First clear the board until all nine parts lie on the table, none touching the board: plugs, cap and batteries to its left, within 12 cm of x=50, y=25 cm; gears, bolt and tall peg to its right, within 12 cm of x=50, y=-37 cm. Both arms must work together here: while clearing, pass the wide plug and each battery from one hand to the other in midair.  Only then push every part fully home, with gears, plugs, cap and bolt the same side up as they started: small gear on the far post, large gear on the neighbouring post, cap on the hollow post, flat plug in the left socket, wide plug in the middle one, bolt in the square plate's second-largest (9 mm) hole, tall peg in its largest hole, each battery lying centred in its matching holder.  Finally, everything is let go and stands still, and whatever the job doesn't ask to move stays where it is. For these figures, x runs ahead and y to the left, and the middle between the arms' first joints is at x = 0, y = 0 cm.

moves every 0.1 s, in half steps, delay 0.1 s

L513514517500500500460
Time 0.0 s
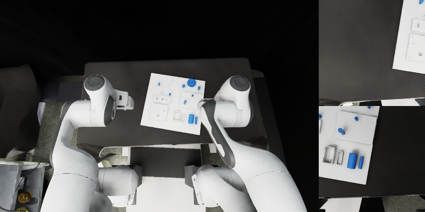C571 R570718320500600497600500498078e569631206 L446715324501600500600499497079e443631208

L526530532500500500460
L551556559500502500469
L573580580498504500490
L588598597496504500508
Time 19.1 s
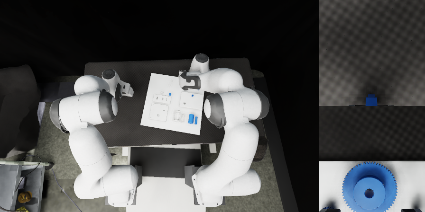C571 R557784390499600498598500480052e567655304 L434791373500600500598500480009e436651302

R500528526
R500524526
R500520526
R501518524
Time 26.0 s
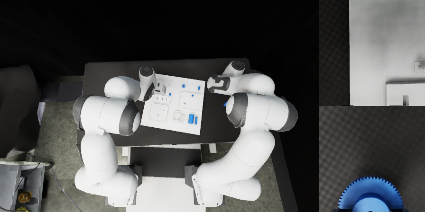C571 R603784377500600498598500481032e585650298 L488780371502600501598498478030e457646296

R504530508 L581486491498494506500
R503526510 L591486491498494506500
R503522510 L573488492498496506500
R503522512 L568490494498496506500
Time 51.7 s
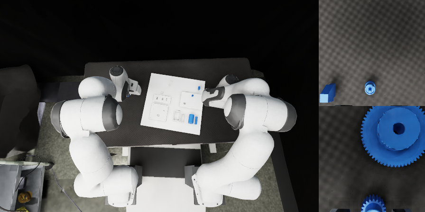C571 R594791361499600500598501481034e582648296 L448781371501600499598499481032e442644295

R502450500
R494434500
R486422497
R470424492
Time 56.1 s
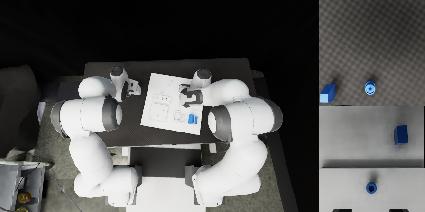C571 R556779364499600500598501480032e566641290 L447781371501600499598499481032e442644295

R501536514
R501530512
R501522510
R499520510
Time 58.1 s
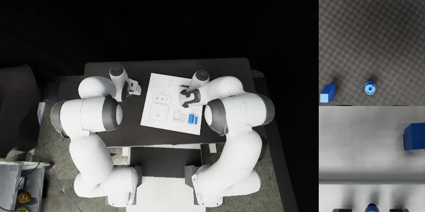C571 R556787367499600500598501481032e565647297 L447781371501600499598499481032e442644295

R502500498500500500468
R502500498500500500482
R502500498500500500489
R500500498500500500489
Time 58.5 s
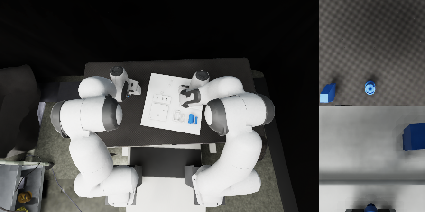C571 R556787367499600500598501481011e565647296 L447781371501600499598499481032e442644295

R500500498500500500489
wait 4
R500488498
R500478498
R500460498
R502442498
R508426494
R515412491
R529416484
R542426472
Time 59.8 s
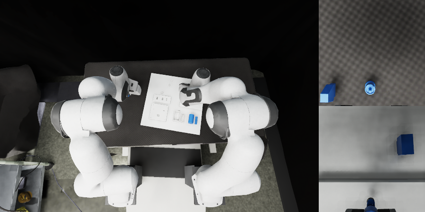C571 R557781368500600501598500481011e566644293 L447781371501600499598499481032e442644295

R558446459
R571462452
R581474447
R587480443
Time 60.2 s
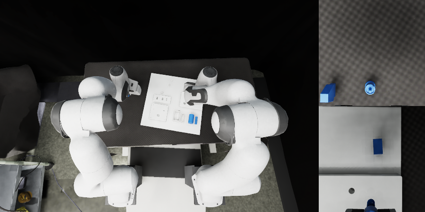C571 R563775366500600501598500481011e568639287 L447781371501600499598499481032e442644295

R587482445
R585482445
R585482447
R569482456
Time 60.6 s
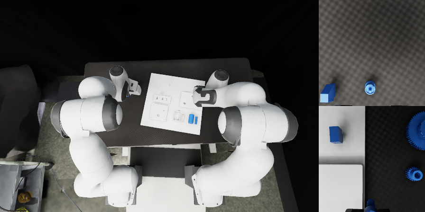C571 R579775358501600499598499481011e573637284 L447781371501600499598499481032e442644295

R560488459
R554492463
R548504467
R546514469
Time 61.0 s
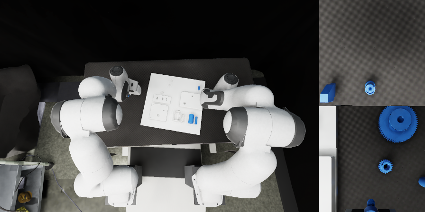C571 R589775354501600499598499481011e576636282 L447781371501600499598499481032e442644295

R536530474
R527544480
R515540489
R508544494
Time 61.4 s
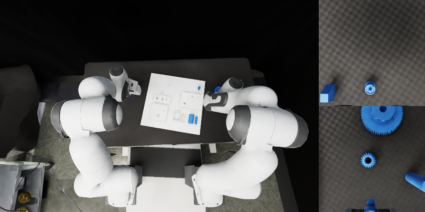C571 R594778350500600500598499481011e579637283 L447781371501600499598499481032e442644295

R504540498
R504536502
R504530504
R504524506
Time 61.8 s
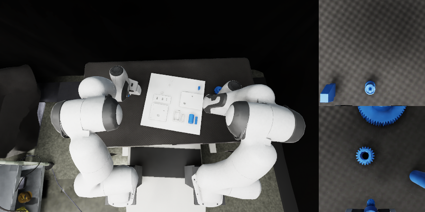C571 R594784348500600499598500482011e580640287 L447781371501600499598499481032e442644295

R506520508
R505518510
R505518510
R504520508
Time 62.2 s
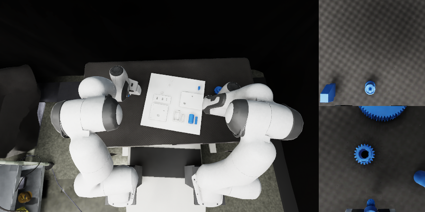C571 R594787348500600499598500482011e580641289 L447781371501600499598499481032e442644295

R504520508
R504516508
R504512508
R503506510
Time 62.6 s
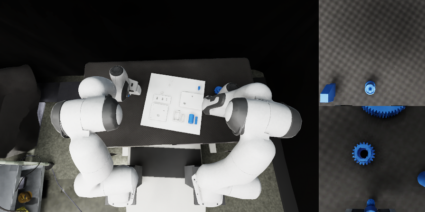C571 R594789348500600499598500482011e581643291 L447781371501600499598499481032e442644295

R503504510
R504504508
R504504508
R504504506
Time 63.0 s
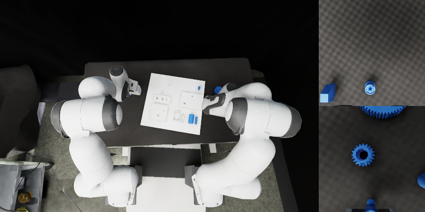C571 R595789349500600500598500481011e581643291 L447781371501600499598499481032e442644295

R502504506
R500504504
R498504502
R496504500
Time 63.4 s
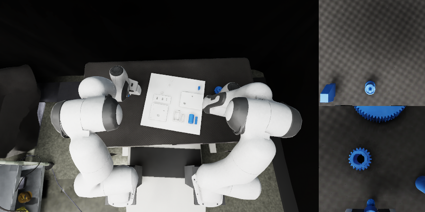C571 R595789349500600500598501481011e581643291 L447781371501600499598499481032e442644295

R496504500
R496504500
R496502500498500500521
R496498500498500500521
R496498500498500500520
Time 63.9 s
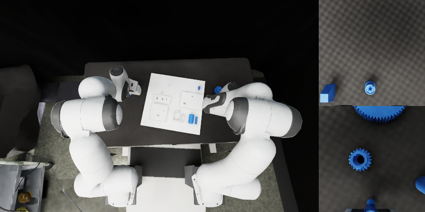C571 R595789349499600500598501481022e581643291 L447781371501600499598499481032e442644295

R498494500
R500472500
R500450500
R496434502504500498500
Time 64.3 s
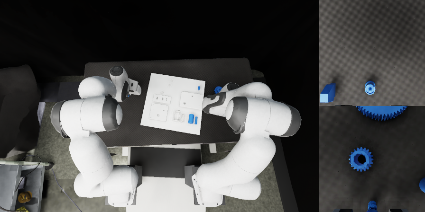C571 R595790349499600500598501481031e582644292 L447781371501600499598499481032e442644295

R494420502508500498500
R484418501512500497500
R474422498516500497500
R462436500520502495500
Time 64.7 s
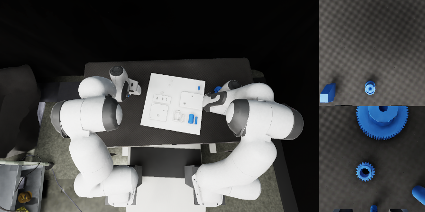C571 R595784353500600505598501481031e580641289 L447781371501600499598499481032e442644295

R454448503524502495500
R435464514530504494500
R422474526537504492500
R410480535543504490500
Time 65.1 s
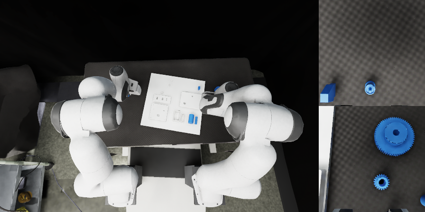C571 R589779357502598519598501483031e577640287 L447781371501600499598499481032e442644295

R407488541547504491500
R409496545547504491500
R413500549547504491500
R429500542536504494500
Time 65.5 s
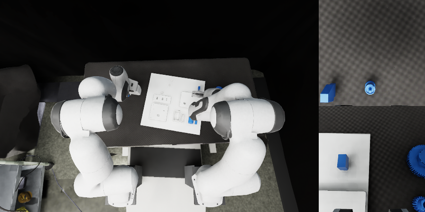C571 R575778365507591541599501483031e567643292 L447781371501600499598499481032e442644295

R444500541526504496500
R470496532514504499500
R489490523508506498500
R501484516506506500500
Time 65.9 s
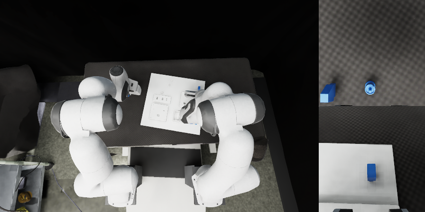C571 R566780369509585552599500484031e558649298 L447781371501600499598499481032e442644295

R501482510504506500500
R500482506
R498484504
R494486502
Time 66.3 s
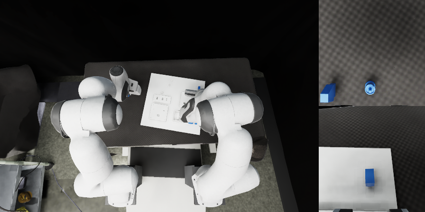C571 R567779370510584553598499482031e557650298 L447781371501600499598499481032e442644295

R494488500
R496488498
R500490498
R502492496
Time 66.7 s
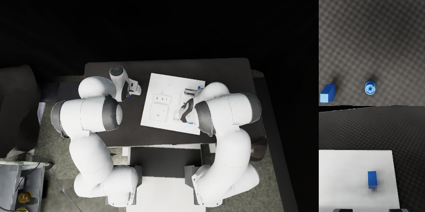C571 R566779371510584553598500481031e556649298 L447781371501600499598499481032e442644295

R502494494
R502498492
R500500492
R500502492
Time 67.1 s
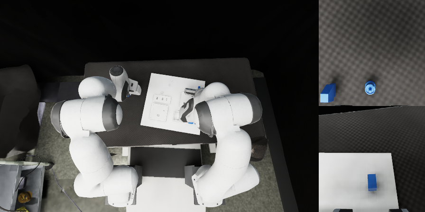C571 R566778371510584554598500481031e556649297 L447781371501600499598499481032e442644295

R500502496
hold
hold
hold
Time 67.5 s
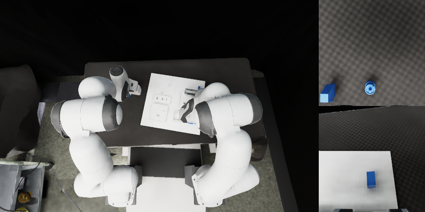C571 R566778370510584553598500481031e556649297 L447781371501600499598499481032e442644295

hold
R503516516500494500500
R504530528500488500500
R506536534500486500500
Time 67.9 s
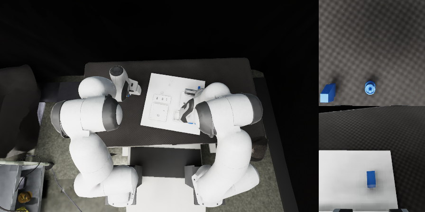C571 R566778370510584553598500482031e557649297 L447781371501600499598499481032e442644295

R510544543502490500500
R508548543502494500500
R504550540
R500546538
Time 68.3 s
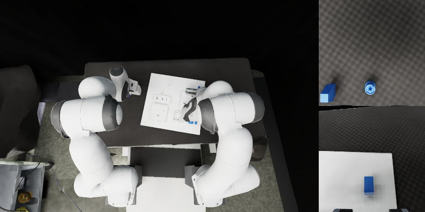C571 R568780373508584553599500485031e559651300 L447781371501600499598499481032e442644295

R498542534
R498536530
R498534528
R500532528
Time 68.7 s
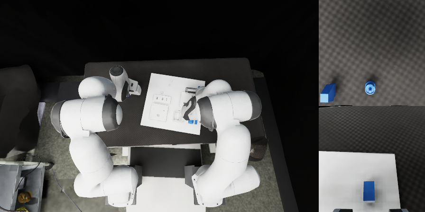C571 R568784376508584553599500485031e559654302 L447781371501600499598499481032e442644295

R500534528
R501530524
R499528520
R497524518
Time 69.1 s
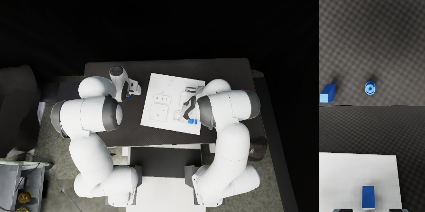C571 R569785378508584553599500485031e559656304 L447781371501600499598499481032e442644295

R497520516
R497520516
R497520514
R499518512
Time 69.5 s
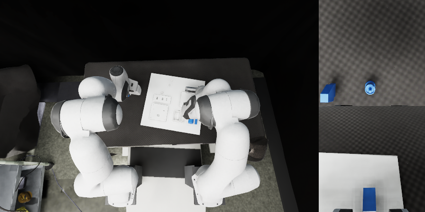C571 R568786379508584553599500486031e560657305 L447781371501600499598499481032e442644295

R500514508
R500506506
hold
R498496500
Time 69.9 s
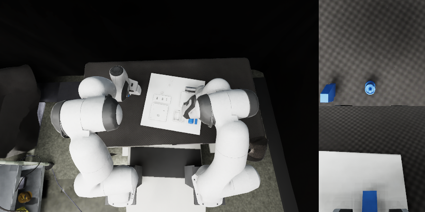C571 R568789380507584553599500487031e560659306 L447781371501600499598499481032e442644295

R498494498
R500496498
R500496496
R500498496
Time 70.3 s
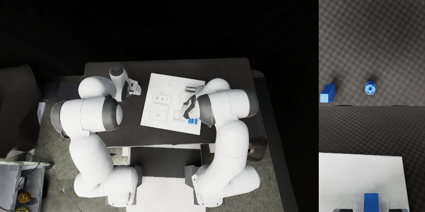C571 R568789380507584554599500487031e560659307 L447781371501600499598499481032e442644295

R500498496
R500498496
R500498496
R500498496
R500498496
R500498496
R500498496
R500496498
hold
R500496500
R500496500
R500496500500500500469
R502496498500500500469
R502498498500500500483
R502498498500500500489
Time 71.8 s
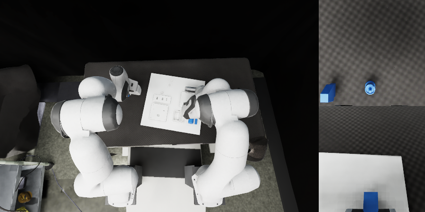C571 R568788380507584554599500487011e560659306 L447781371501600499598499481032e442644295

R502500500500500500489
R502500500500500500489
R500484500 L522488507496494500508
R500468500500498500490 L541476514492490498508
R492450500498492500490 L563464522484478495507
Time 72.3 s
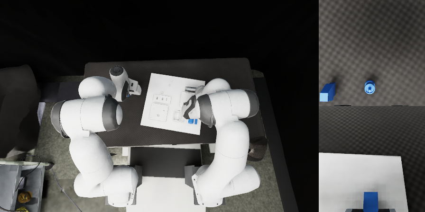C571 R568787380507584554599501487011e560658306 L448781371501600498598499482036e442644295

R484438499498486500490 L579458527479468491500
R470440496496478498490 L584456529473462488500
R458444496496470498490 L586458529469458486500
R436454492494462498490 L584462531469456484500
